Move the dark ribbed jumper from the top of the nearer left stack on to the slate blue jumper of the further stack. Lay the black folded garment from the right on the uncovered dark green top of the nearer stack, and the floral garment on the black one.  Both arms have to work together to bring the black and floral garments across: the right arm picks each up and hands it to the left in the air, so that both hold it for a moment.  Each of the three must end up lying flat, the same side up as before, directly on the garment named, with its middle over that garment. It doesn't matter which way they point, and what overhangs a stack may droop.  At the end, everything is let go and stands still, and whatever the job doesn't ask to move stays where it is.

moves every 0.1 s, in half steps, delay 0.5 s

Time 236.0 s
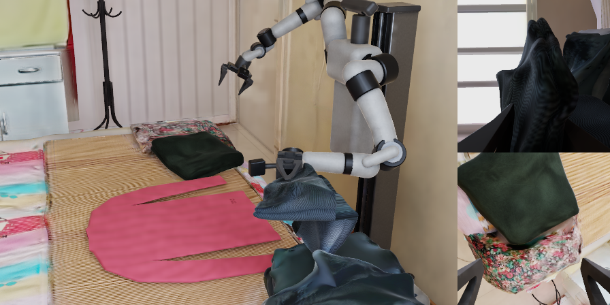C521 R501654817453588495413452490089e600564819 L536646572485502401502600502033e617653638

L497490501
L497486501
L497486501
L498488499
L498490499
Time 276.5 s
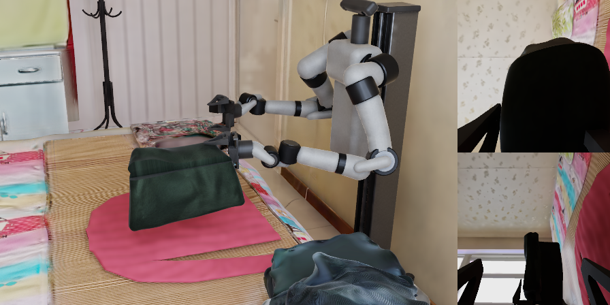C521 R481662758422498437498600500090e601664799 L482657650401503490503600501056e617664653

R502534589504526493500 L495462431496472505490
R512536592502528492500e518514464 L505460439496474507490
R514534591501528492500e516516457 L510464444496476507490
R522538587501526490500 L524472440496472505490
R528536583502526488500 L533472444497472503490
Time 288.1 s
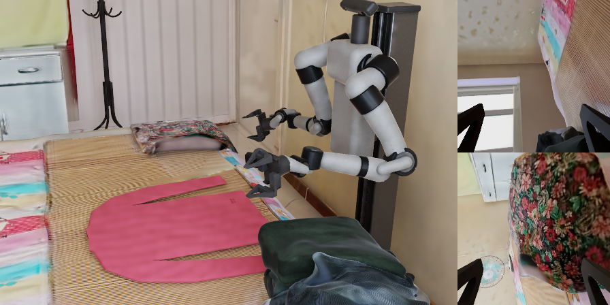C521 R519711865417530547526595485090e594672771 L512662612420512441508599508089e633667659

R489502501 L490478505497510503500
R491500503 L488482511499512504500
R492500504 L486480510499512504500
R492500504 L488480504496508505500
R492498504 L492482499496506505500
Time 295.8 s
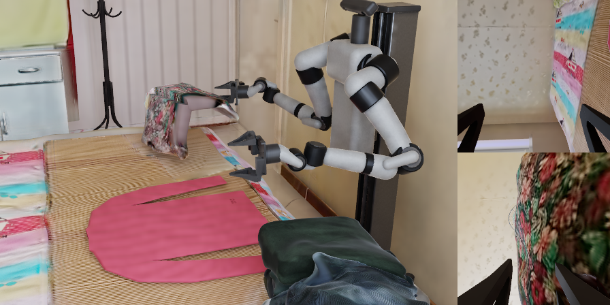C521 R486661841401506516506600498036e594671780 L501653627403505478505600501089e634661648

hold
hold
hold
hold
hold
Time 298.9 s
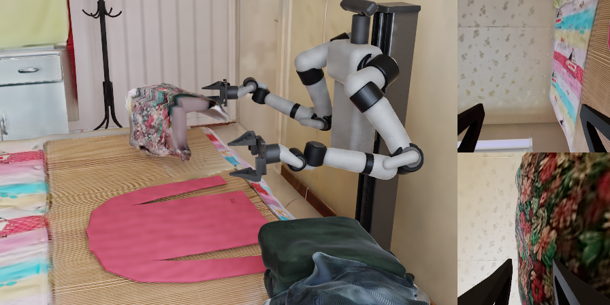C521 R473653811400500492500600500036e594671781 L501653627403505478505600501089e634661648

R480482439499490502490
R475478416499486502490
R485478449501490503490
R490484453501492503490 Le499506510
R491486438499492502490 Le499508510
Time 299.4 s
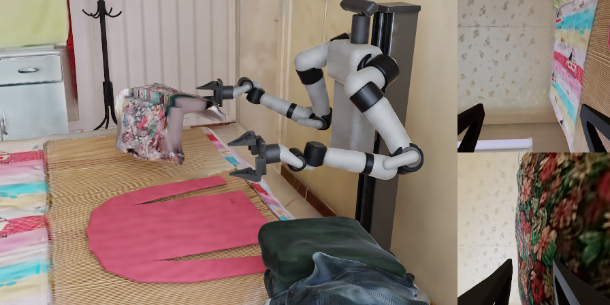C521 R468651799401498484498600500036e592671782 L501653627403505478505600501089e634661648

R488482414499488502490
R492484447502492501490
R494484454502496501490
R493486439500494500490
R496486410500488500490
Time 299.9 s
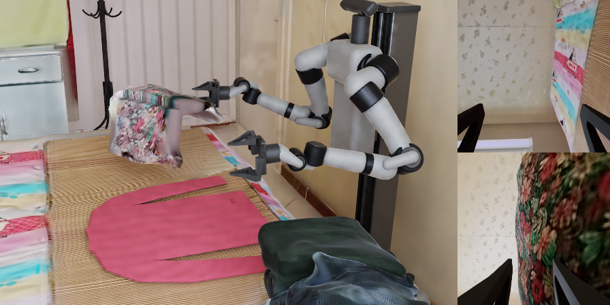C521 R465649788403497477497600500036e591671783 L501652627403505478504600502089e634661648

R497488446502492501490
R495484452502496501490
R493484437500494500490
R497482413500488500490
R498482447501492503490
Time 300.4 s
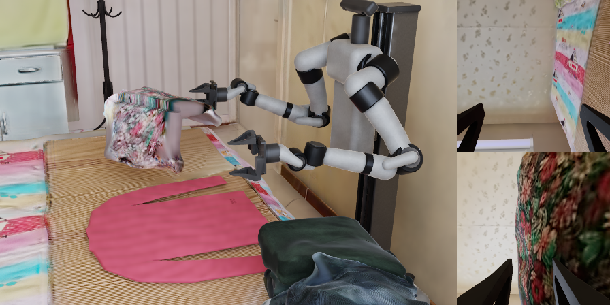C521 R463646773404497471497600500036e590670786 L501652627403504478504600501089e634661649

R495484452501496503490 L498498506500502500500
R493486439500494500490 L498494514500506500500
R496482417500490500490e461484515 L496492518500508500500
R497482451501494503490 L498492512
R497480453501494503490 L496488526499510502500
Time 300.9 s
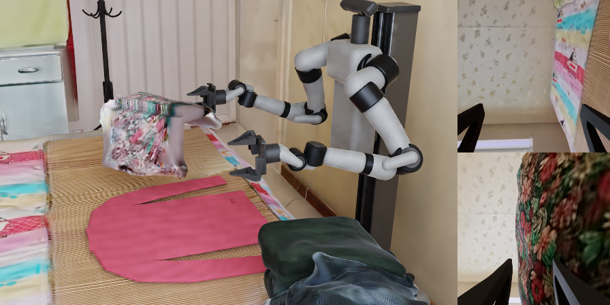C521 R462645756407498464498600499036e587668790 L501652627403504478504600501089e634662649

R495484437500492500490 L493482542501516503500
R495484418500490500490 L491478552501518503500
R494490454 L494484536499512502500
R493490456502496501490e463476515 L491482546499516502500
R492492441503496499490e453472514 L489476560501522503500
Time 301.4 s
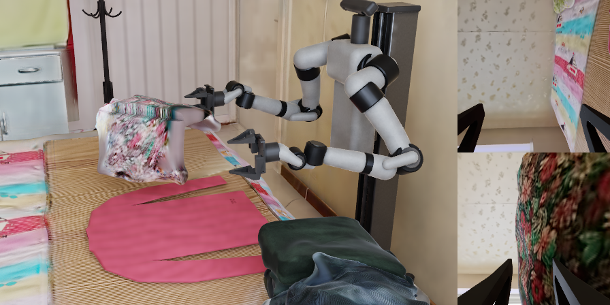C521 R461643742409498459498600500036e581665792 L500651629402505481504600501089e634661649

R496488421503490499490 L488468576501528504500
R494484454 L493476548501518503500
R491486457500496500490e461476502 L493480546501516503500
R492490441500496500490e451468501 L490476558499522502500
R497488425502490501490 L490470570499526504500
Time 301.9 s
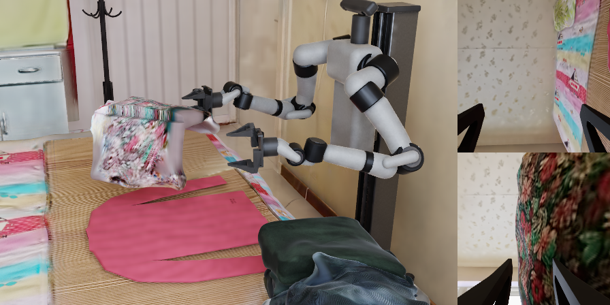C521 R460642728412499453499600500036e573662792 L499648638400503493503600500089e634660647

R496482454 L491474546499516504500
R493482464499498502490 L493482540501514503500
R496488461e465470499 L494484538502514501500
R499494460501496498490e463464505 L494482536502514501500
R497486472 L496486530500510500500
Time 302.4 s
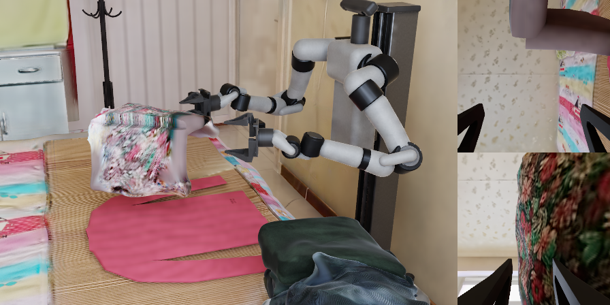C521 R459641714415500448500600500036e564657792 L498644651400502509502600501089e632659645

R493486483501500503490 L498490527500510500500
R499490479e479478501 L497492522499508502500
R503496478500498500490e479476506 L496490520501506503500
R498492487 L497494516502506501500
R493492496501500503490 L498494514
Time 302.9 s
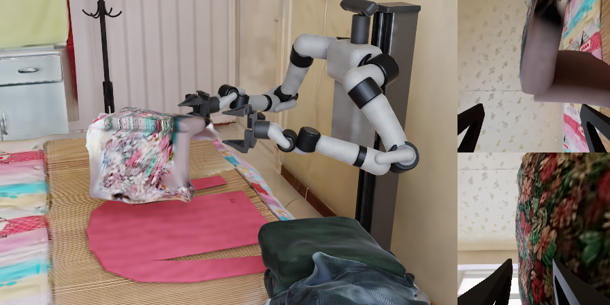C521 R459639702417501444500600500036e556652790 L496639660402500521500600500089e628657643

R497494491 L498492512499506502500
R501496485 L498492514
R501494485e484480503 L498494512e493502502
R504494489e488482504 L499494510
R499492497 L499496508
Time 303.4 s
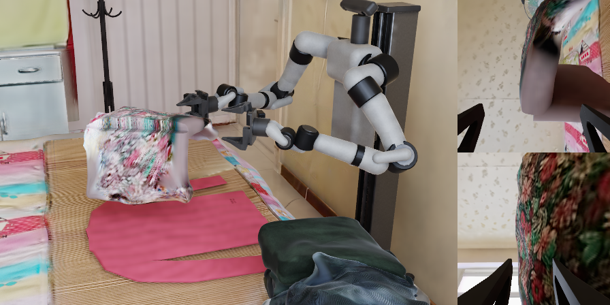C521 R458638699418500443500600501036e552648790 L496638664404500526500600500089e627657642

R497494503 L500498506
R497494503 L500498506
R497494503 L500498506
R497496501 L500498506
L499498504
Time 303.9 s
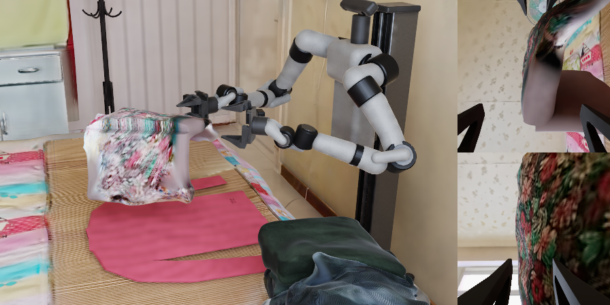C521 R459638696419500442500600500036e550646790 L495637665404500528499600500089e626657642

hold
hold
hold
hold
hold
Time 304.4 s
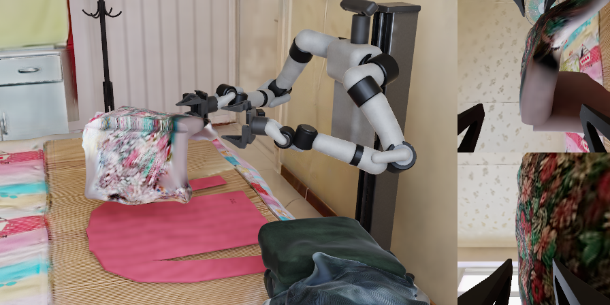C521 R458637696418500442500600500036e550646790 L495638666404500529500600500089e626657642

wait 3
L494500500
L485500501
L464500501
L449500502
L436496504502502501500
L433494505
L457492503
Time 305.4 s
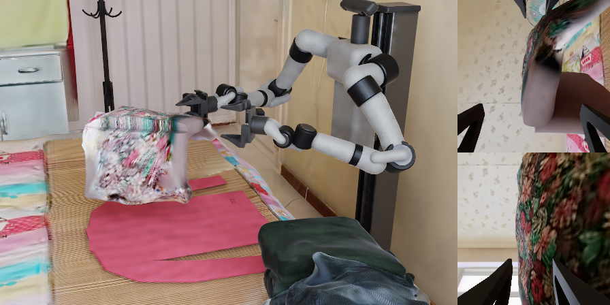C521 R458637696418500443500600501036e550646790 L495637667404499529499600500089e626657642

L466492508
L464498507
L463498509
L478492503
L484492505
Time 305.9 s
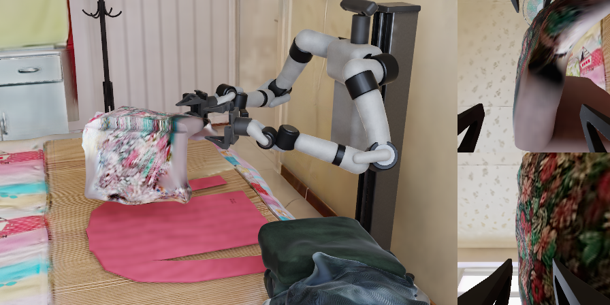C521 R458637696418500443500600501036e550646790 L481639668405500530501600501089e612657643

L484498505
L481498506
L484498503
L489496503
L491498503
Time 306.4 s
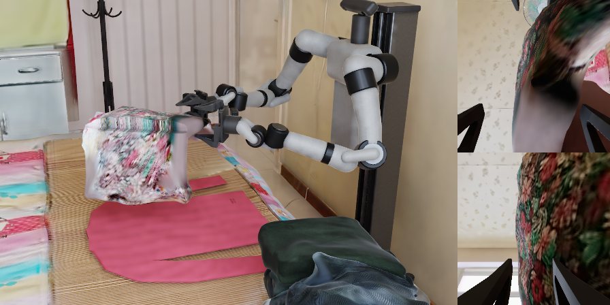C521 R458637696418500443500600501036e550646790 L474638670405500530501600501089e605656645

L491498503
L491500501
L491498503
L495500503499500502460
L497498501499500502460
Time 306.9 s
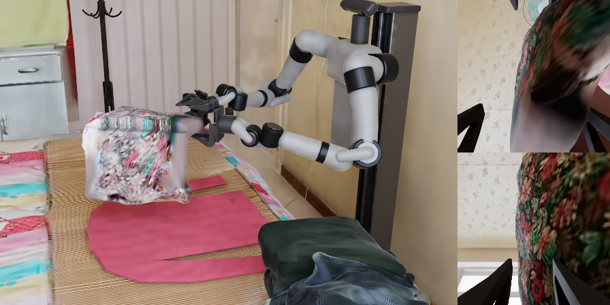C521 R458637696418500443500600501036e550646790 L471638671405500530500600501089e602655645

L501500498499500502460
L501500498500500500460
L500500500502500501461
R502504501 L501494498501500503475
R501510503 L500488500501500503488
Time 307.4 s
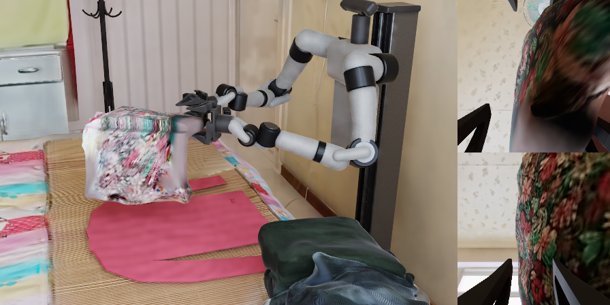C521 R458637696418500443500600501036e550646790 L469638672405500530500600500066e600655646

R501508503 L500490500501500503488
R502506501 L501490503501500503488
R502506501 L501490503
R500506500 L500490500
R500504500 L500492500
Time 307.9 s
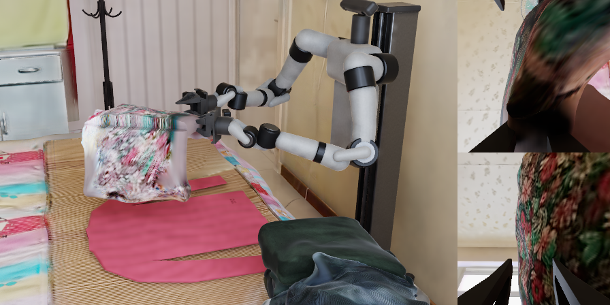C521 R458636696418499442499600500036e549646790 L469640671404501530501600500013e600655646

L499492502
L499492502
L499494502
L500496500
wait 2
L500496500499500502540
L500496500499500502540
L498502499498500499540
L499514496499500496533
R501494498 L500520494497498495519
R501492498 L500522494497498495509
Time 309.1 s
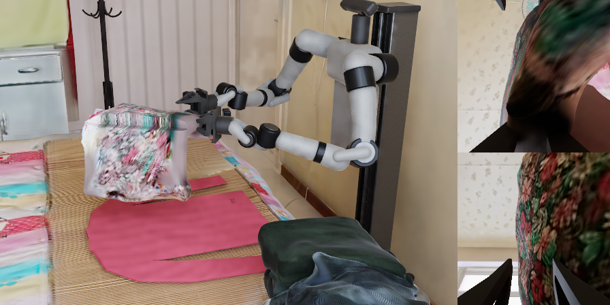C521 R458635696418499443498600500036e550646790 L469639672404500530500600501016e600655646

R501488498 L499520496
R501488498 L499514496
R501490498 L501510498
R501490498 L496508499
R501492498 L494506498
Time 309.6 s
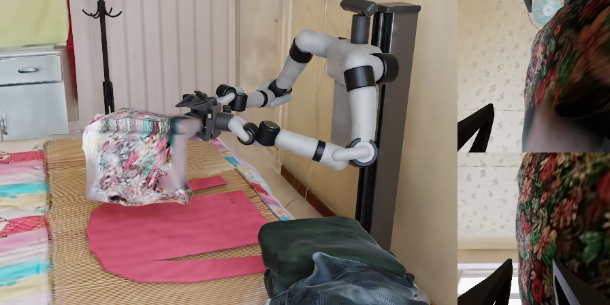C521 R458639697418501443501600501036e550646790 L469636672405497530498600501071e599655646

R501494498 L487504496
L482498498
L485492501
L486490504
L489494503
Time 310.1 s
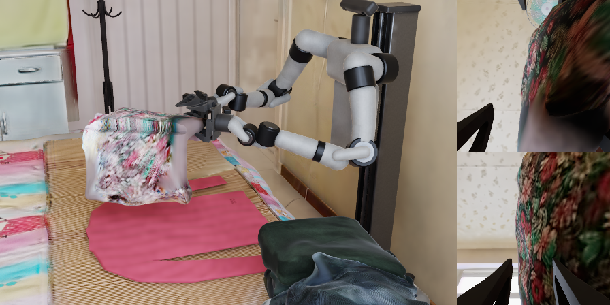C521 R458638697418501443500600501036e550646790 L468637672404499530499600500071e599655646

L487492502
L489490503
L492490504
L494492504
L492492504
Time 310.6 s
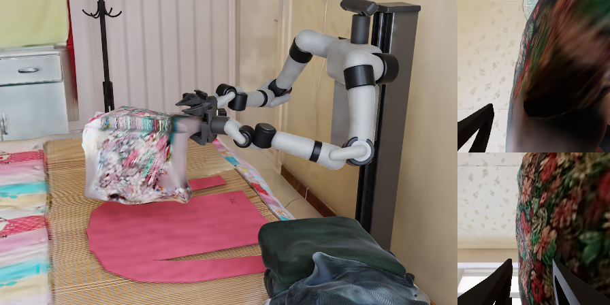C521 R458637697418500443500600501036e550646790 L465639670404500529500600500071e596654647

L494492504499500502460
L496492505499502504460
L498494506501502503460
L500494506499502502462
L500494506500500500465
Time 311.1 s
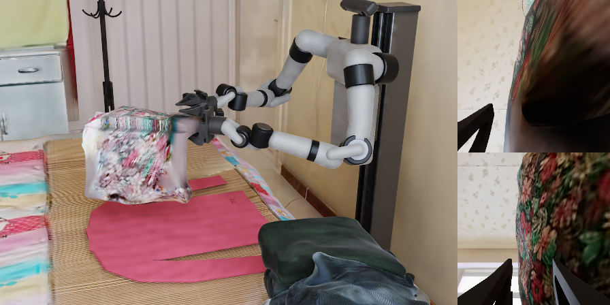C521 R458637697418500443500600501036e550646790 L463639669404501529501600500071e595653647

L500496506500500500465
L500494506499502502465
L500496506
L499498504
L499498504
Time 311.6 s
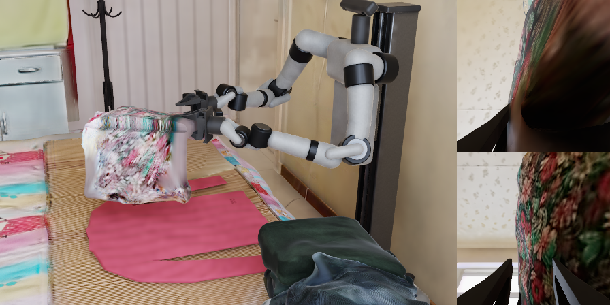C521 R458637697418500443499600501036e550646790 L462638669404500529500600500036e594653647

L499498504
L501498504
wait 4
R500502500500498500540
R500502500500498500540
R501502498500498500540
R499506504501502498530 L499494496
R498512506501502498515 L499492496
R499510504501500498507 L499494496
R499508504 L499494496
R499504502 L499494496
L499496496
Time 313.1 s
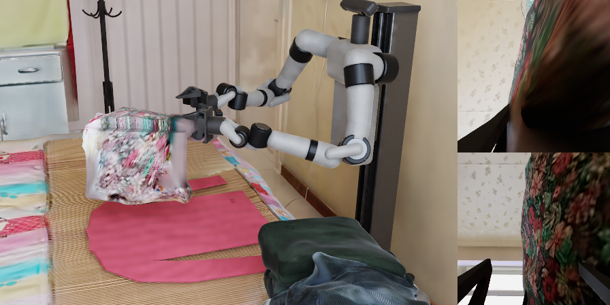C521 R458636696418499442498600500074e550646790 L462639670404501529500600498036e594653647

R504502506 L499496496
R511502510 L499496496
R525504519 L499496496
R537504527 L499498496
R545510542
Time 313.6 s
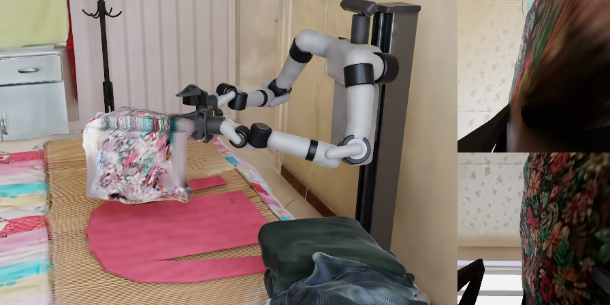C521 R458636696418499442498600500088e550646790 L462639671405500530500600499036e594653647

R548518552e534484562
R538526559e538480565 L503496490501494503490
R528532562 L508494482501490504490
R512540567 L517494461500482506490
R507546563 L522502444500476506490
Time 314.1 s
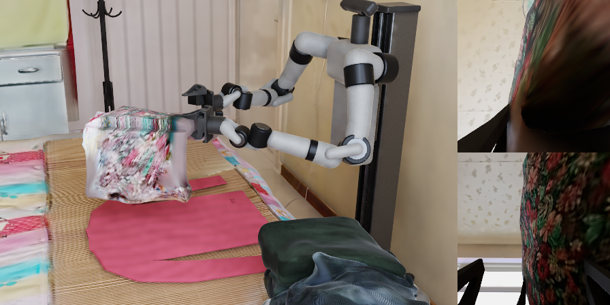C521 R464636700419498441498600500088e554646795 L462639670404500530500600499036e594653647

R501536542 L519508456499480504490
R502528532e533520509 L523508451498478506490
R501524534e539530502 L530500440499472508490
R498524531 L526498445499476508490
R504526514 L526502447500476506490
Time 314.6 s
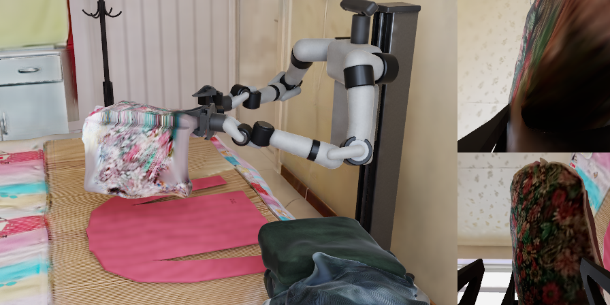C521 R470642715418498443498600499088e563643808 L464635667403495523495600500036e596655648

R502514513e522524490 L528500440499470508490
R498506512e523530487 L524498445499474508490
R500512506 L525498449499476508490
R502514501 L529494442501472511490
R500508500 L526494445501474509490e513506504
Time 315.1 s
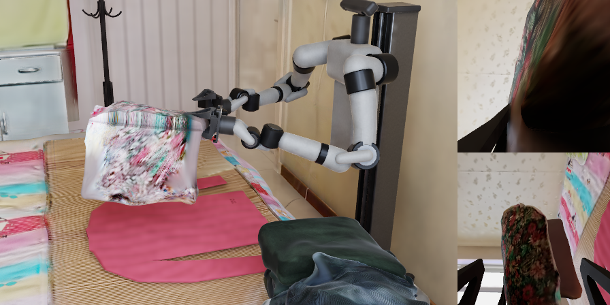C521 R470648723418498442498600500088e570646812 L470632655401487504487599498036e602659649

R500506500e512524483 L527496450499476508490e512504502
R500506500e513528479 L533492445497472510490
R499504502 L530498455498476508490
L535498450498476506490
L542494449496472507490
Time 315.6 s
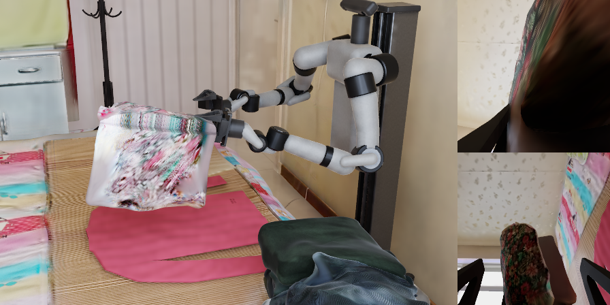C521 R470648725419497442497600499088e573649810 L475630642403479484480598495036e605662652

L540492450496474505490
Re509518484 L542496455495476503490
Re510520482 L551496454493472502490
L552498452493472502490
L549502453496474501490
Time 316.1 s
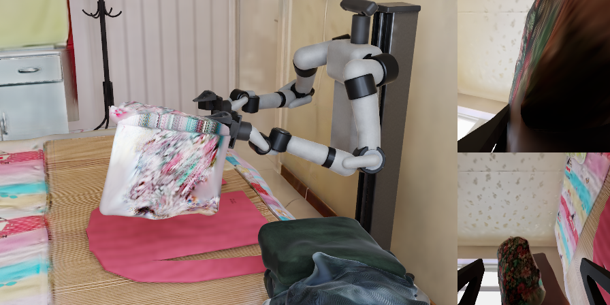C521 R470649725419498442498600499088e575652808 L483627629412471463474596488036e607663654

L552498450494472500490
L551498454494474500490e516500495
L550496455494474500490
L554496452494472500490
Re506512489 L551496454493472502490
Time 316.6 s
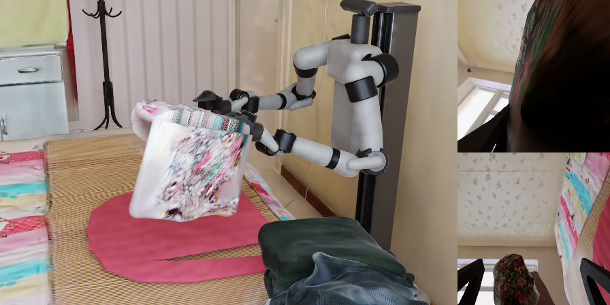C521 R470649725419498442498600500088e576654806 L494623617423464447472593478036e610665656

Re506512489 L553498461494474500490
L559500460494474500490
L559502460496474499490
L562504472496476499490
L568506478497478497490
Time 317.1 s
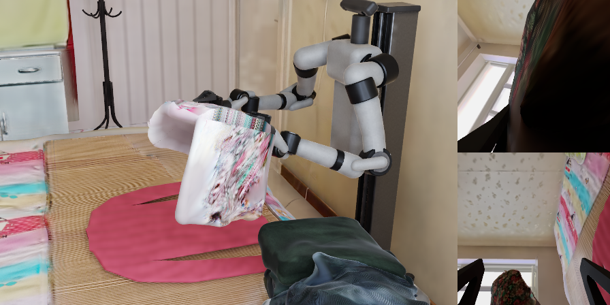C521 R470649725419498442498600500088e576655806 L506620605438459433475591467036e613666656

L575506478497476497490e542502499
L575510483497478495490e547502499
L575510489497480495490
L579510490497480495490
L551512493499488496490
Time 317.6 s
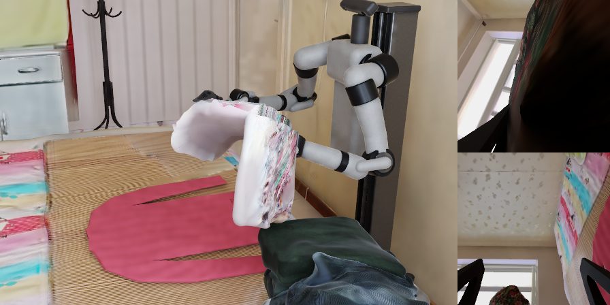C521 R470649725419498442498600500088e577656805 L518618597452455424480589460036e616667657

L552512494497486495490
L565508494497484495490
L581506491497480495490
L552512494499486496490e538494500
L552512496499486496490e537494497
